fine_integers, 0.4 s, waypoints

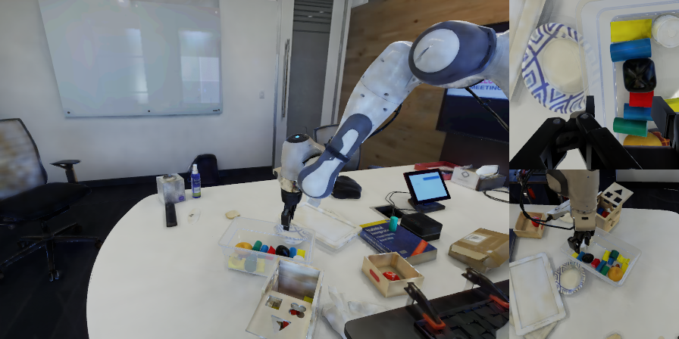R 609 232 157, 20 -9 -98, -75 62 -21, 58. Camera -149 614 669, 89 -29 -34, -30 -95 2
60915,23188,15675,-12825,26980,-2565,5772

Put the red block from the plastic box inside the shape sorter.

60606,28109,11969,-11183,26669,-1078,5724
